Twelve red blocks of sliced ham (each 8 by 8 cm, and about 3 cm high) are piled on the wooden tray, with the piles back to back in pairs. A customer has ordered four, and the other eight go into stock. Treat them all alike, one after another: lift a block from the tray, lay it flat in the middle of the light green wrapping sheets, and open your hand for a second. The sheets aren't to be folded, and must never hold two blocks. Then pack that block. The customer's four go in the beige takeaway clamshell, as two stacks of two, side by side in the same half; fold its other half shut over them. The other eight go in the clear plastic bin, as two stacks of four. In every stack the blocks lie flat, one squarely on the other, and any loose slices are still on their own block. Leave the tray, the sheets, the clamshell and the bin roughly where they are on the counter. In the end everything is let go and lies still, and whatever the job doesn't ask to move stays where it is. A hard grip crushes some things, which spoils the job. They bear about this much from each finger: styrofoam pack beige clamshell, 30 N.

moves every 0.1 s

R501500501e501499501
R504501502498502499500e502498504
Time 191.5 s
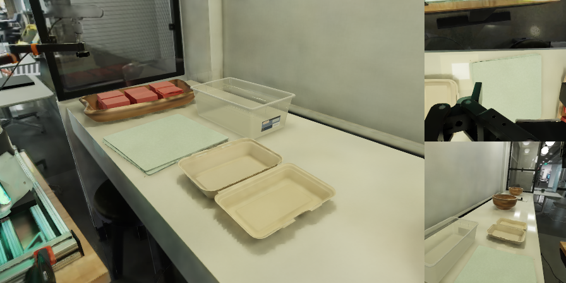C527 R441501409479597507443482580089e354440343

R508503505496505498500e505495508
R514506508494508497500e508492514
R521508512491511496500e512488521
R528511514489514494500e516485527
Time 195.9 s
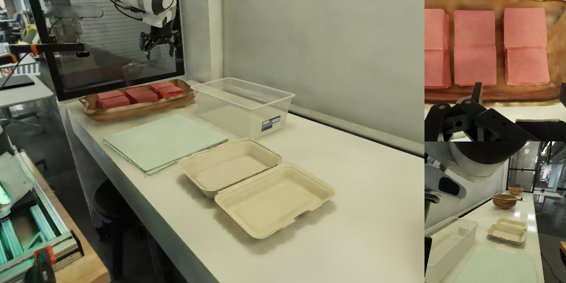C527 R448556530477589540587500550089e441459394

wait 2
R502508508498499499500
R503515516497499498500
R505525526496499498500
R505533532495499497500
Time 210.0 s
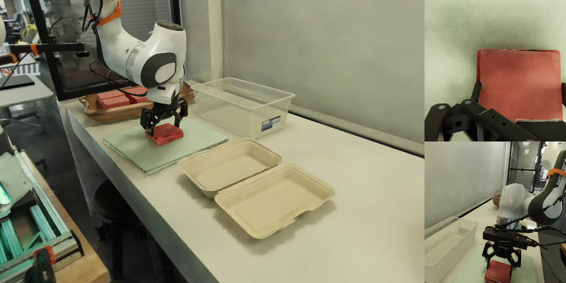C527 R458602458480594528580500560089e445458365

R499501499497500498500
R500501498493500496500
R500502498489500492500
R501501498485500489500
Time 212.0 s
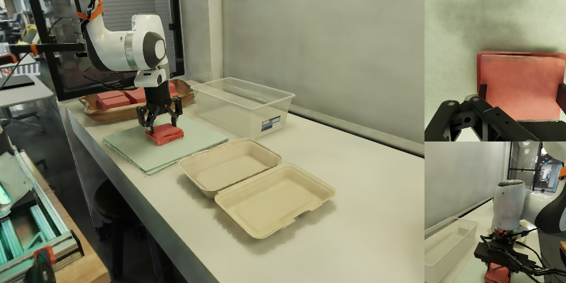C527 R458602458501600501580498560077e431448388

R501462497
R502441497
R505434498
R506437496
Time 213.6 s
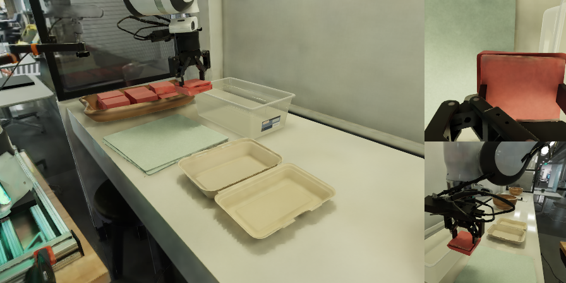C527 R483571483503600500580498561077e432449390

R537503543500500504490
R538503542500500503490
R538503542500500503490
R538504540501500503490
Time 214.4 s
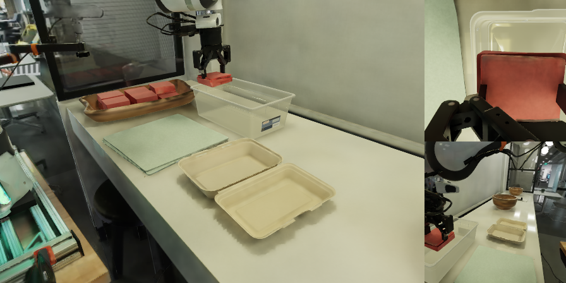C527 R500571503502600500581498559077e443466403

R520504517500498503490
R517503514500498503490
R515503511500498503490
R513504509500498503490
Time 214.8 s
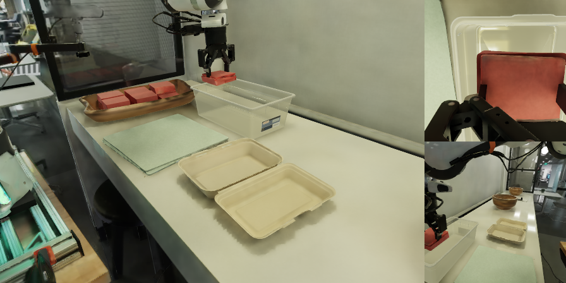C527 R504571507502600500581499559077e445471407

R512504508500498502490
R512505507500498502490
R512505506500498502490
R510505504500498503490
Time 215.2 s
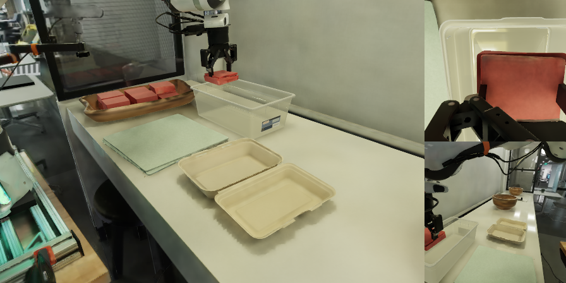C527 R506572509502600500581498559077e445474409

R508504502500497503490
R507504500500497503490
R506503499500498502490
R505503498500498502490
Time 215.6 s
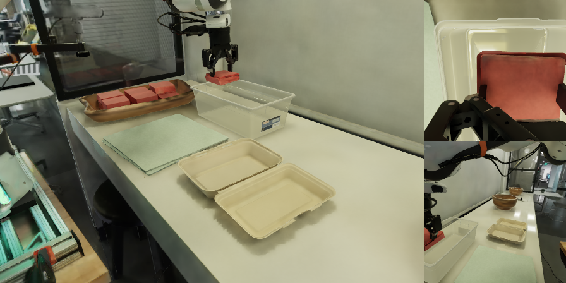C527 R507572510502600500581498559077e446476410

R504502498499498502490
R503502498
R502502500
hold
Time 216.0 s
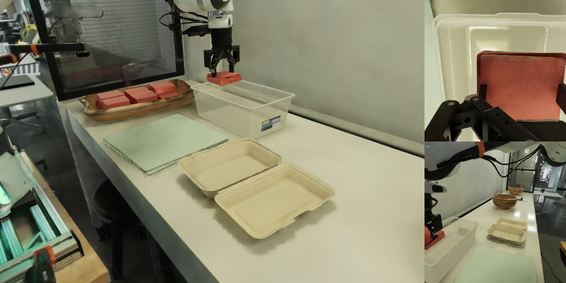C527 R508573509501600499580500560077e446477410

hold
hold
R498499500
R498498499
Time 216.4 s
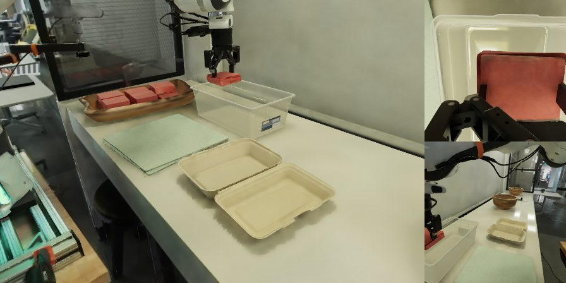C527 R508573510500600499580500560077e446478411

R499499499
R499499499
R499499499
R499499499
R499509498
R499518498
R499530498
R498539500
R499544502
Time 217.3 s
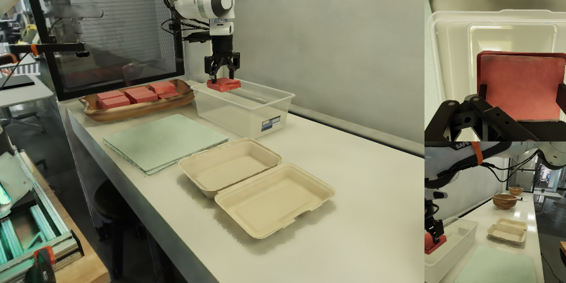C527 R508578508499600498580502560077e447480411

R500546504
R501546504502500498490
R503542504502499497490
R504537505502499497490
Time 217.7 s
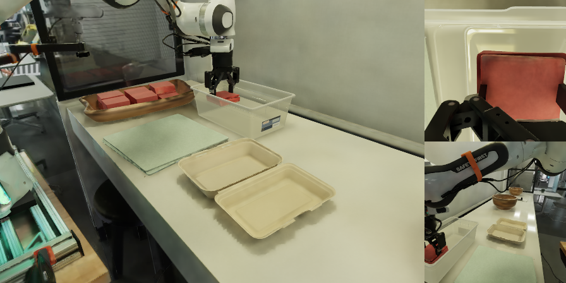C527 R507591508497600498580504560077e449486412

R504530505502500497490
R504525505502500496490
R505520506502500496490
R505517506502500496490
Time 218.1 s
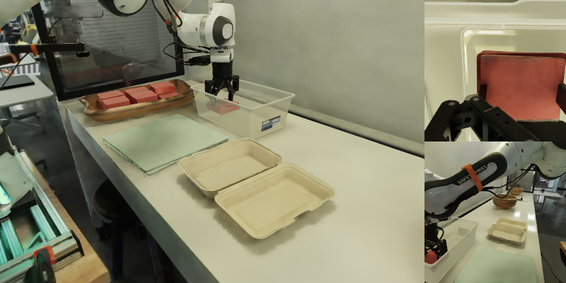C527 R506599508497600499580504560077e450490413

R505515506502500496490
R505513506501500496490
R504513505501500497490
R504513505501501497490
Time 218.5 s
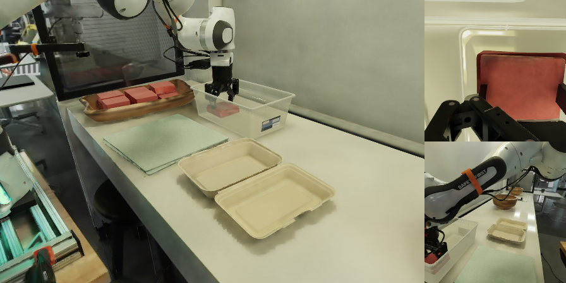C527 R506602507497600498579504561077e450491413

R504513505502501497490
R504511505502501496490
R505508506502500496490
R504507505502500496490
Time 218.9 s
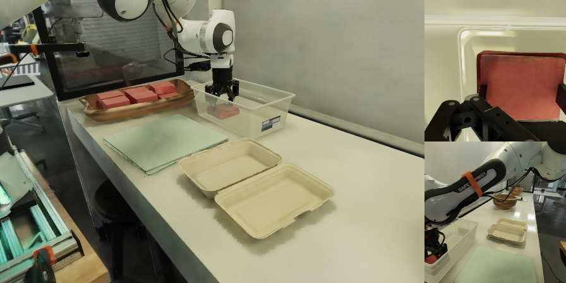C527 R506604507497600499579503561077e450492414

R504506505501500497490
R503506505501501497490
R503506505501501497490
R503506505501501497490
R501506503
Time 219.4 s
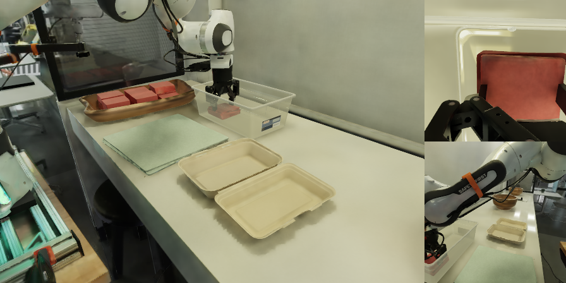C527 R507604508499600499579501561077e450492414

R500506502
R499505500
R499505499
R498505499
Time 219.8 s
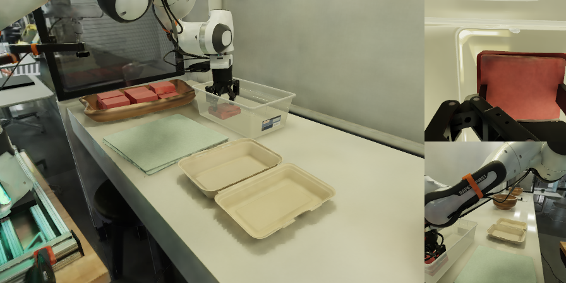C527 R508604509500600500580500560077e450493414

R498505499
R498505499
R498505499
R498505499
R498505499
R498505499
R498504499500500501514
R498504499500500501512
R498504499500500501512
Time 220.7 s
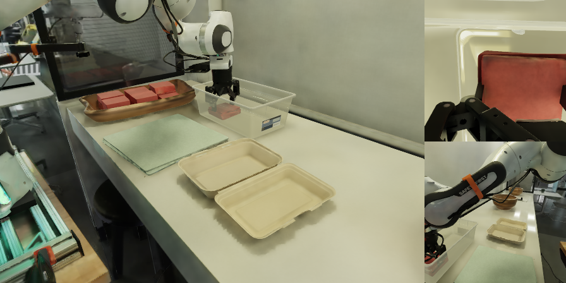C527 R507605509500600499580500560086e450493414

R499502499500500501506
R502496500
R503492500
R501481499
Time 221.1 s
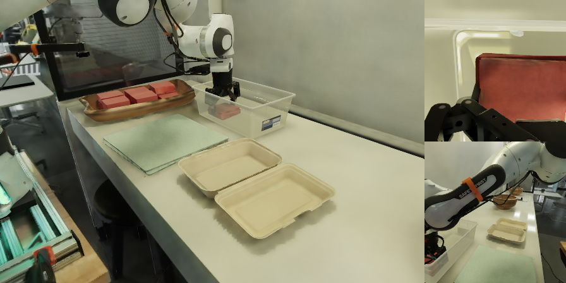C527 R508606509500600500580500560088e450494414

R498472497
R496459497
R496449496
R494436493499500502500
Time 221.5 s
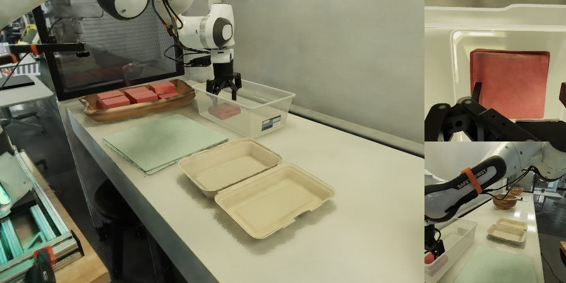C527 R510597511502600501580497560088e449490414

R491428491499500503500
R484431493501500505500
R478439495502500506500
R467455501504499508500
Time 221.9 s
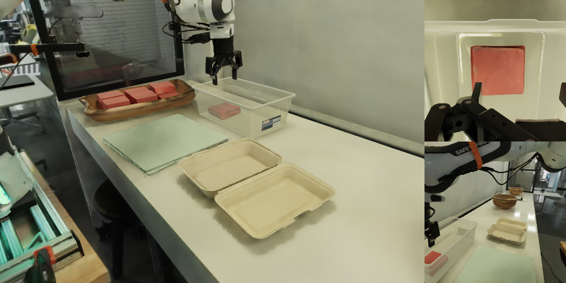C527 R509577514501600505581496558088e448482411

R459468507506499510500
R453483512507500511500
R451493516509500511500
R452500520510501510500
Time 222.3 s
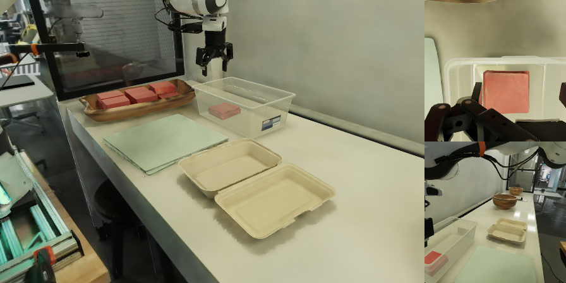C527 R499572520493599513581498558088e447478409

R452504522511502510500
R452505523511503510500
R453505524512503511500
R453506525513503511500
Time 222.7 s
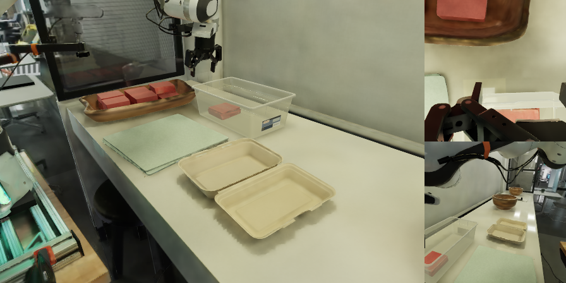C527 R487574529487596523583498556088e447478409

R454506526513503511500
R454506526512503511500
R454505527512503511500
R455504527512503511500
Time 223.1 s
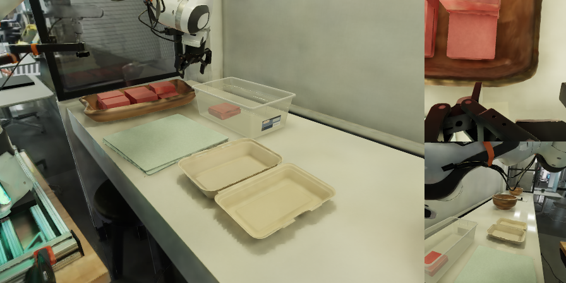C527 R475577538480592535584498554088e449481409

R455504527511502510500
R456504527509502509500
R456504528508502508500
R456504530505502506500
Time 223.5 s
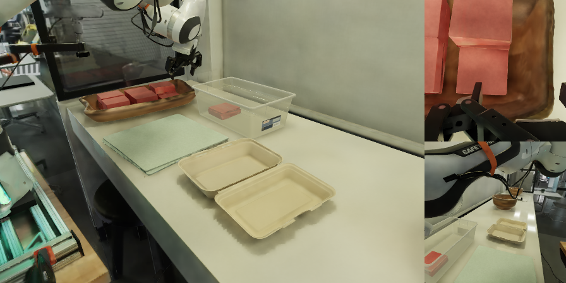C527 R464580547475587543585498553088e449485411

R455504531503502505500
R456504532502501504500
R460505532
R467507531
